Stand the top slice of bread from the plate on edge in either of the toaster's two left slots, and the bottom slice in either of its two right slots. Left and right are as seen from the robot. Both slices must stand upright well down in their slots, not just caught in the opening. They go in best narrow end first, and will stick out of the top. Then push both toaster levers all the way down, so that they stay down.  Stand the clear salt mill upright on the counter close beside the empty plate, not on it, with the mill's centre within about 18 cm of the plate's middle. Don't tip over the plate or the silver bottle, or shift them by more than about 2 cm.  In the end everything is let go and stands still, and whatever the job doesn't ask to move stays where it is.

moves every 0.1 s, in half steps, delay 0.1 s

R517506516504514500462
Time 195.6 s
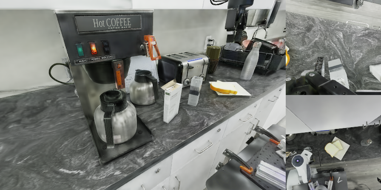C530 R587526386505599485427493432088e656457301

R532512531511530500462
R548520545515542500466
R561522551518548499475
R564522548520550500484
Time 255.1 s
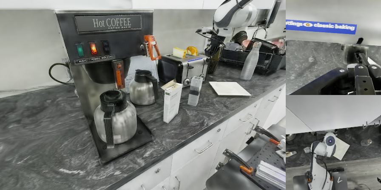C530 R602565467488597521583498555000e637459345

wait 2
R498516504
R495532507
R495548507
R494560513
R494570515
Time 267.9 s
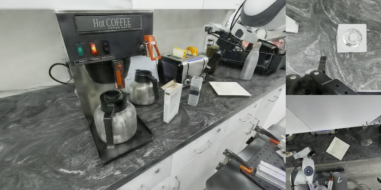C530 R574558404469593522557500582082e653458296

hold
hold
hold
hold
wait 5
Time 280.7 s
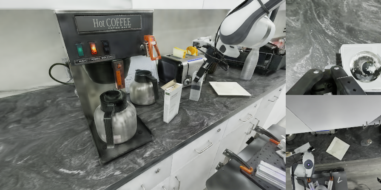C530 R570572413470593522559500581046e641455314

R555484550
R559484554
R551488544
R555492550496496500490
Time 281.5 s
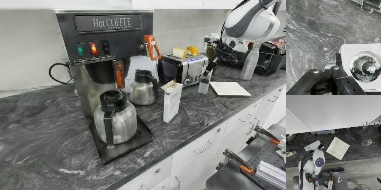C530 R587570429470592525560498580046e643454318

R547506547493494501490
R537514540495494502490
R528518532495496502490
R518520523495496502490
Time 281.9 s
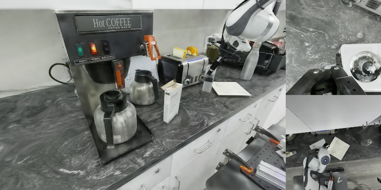C530 R594572435471593524559498580046e642454322

R510516517497496503490
R504514515497496503490
R503514512
R503514512
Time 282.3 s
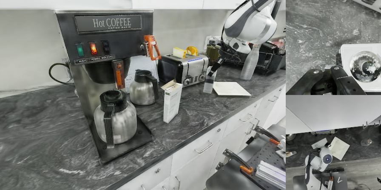C530 R596575436471593522559499581046e641455326

R503514512
R501514512
R500514509
R499508508
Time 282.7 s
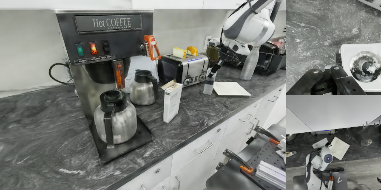C530 R597577437471593522559500581046e640455328

R497504507
R498502505
R498502505
R498502505
R498502505
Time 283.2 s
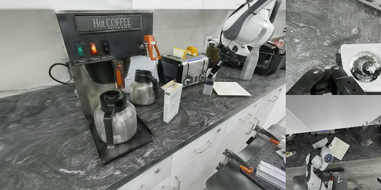C530 R597578437471593522559500581046e640455329

R498502504
R497500503
hold
R496500498
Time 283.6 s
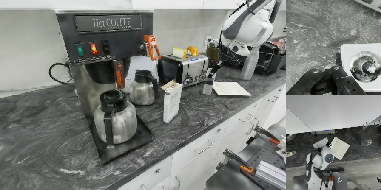C530 R597578438470593522558500581046e640455330

R497500497
R500500496
R500500496
R500500496
R500500496
R500500496
R500500496
R500500496
R500500496
hold
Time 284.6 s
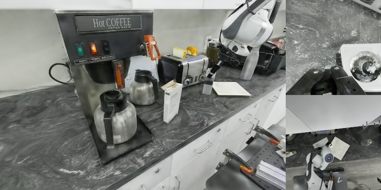C530 R597578438469593522558500581046e640455330

hold
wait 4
R502500496500500500536
R502500496500500500536
R502500496500500500536
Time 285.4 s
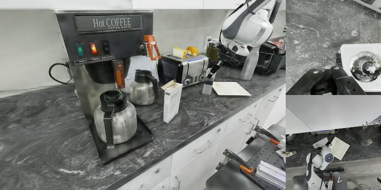C530 R597578438469593521558501582055e640455330

R502498501502500501527
R502498501502500501518
R502498501503500499509
hold
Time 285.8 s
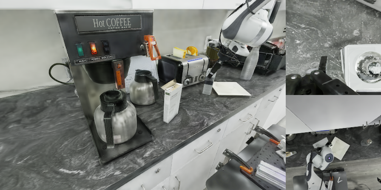C530 R596578438469593521558501581081e640455330

hold
hold
hold
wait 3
R506482496
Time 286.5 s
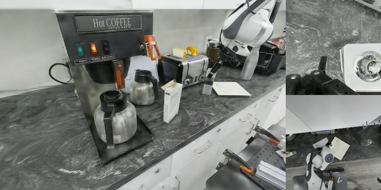C530 R597578438469593522558500581081e640455329

R512464492
R516444488
R523432482
R525424478495504502500
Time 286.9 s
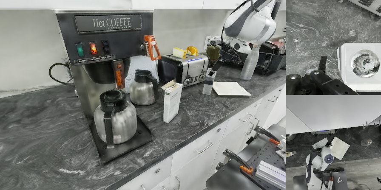C530 R598574438470592523557498582081e642455326

R525420478495504502500
R523416477495504502500
R520412478495504502500
R515436485493504501500
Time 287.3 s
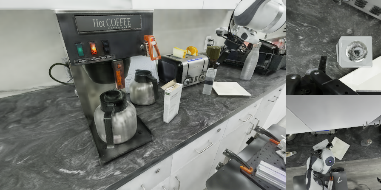C530 R601561435469592523556498583081e646455316

R510460491494504499500
R505484498494504499500
R504498502494504499500
R504502502492504499500
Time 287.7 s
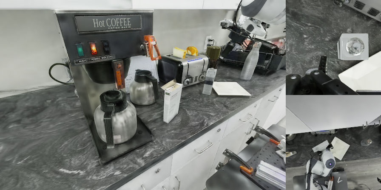C530 R602555434468592524556498583081e648455310

R504502502492504499500
R502500505494504499500
R500498509
R499500508
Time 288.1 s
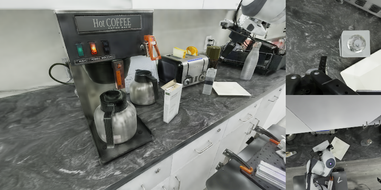C530 R602555433469592522558500582081e648455310

R499502508
R498504505
R498504504
R498502499
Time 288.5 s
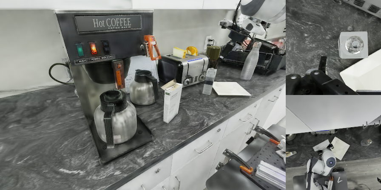C530 R602556434469593521558501581081e647455312

hold
hold
hold
hold
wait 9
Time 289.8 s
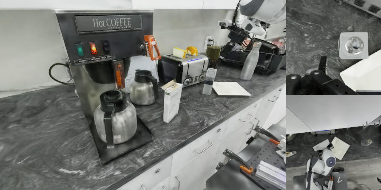C530 R602556434469593521558501582081e647455312

hold
hold
hold
hold
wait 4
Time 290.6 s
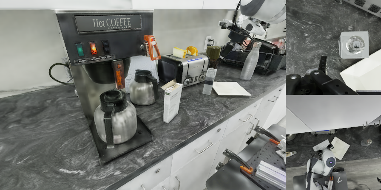C530 R602556434469593521558501582081e647455312

done
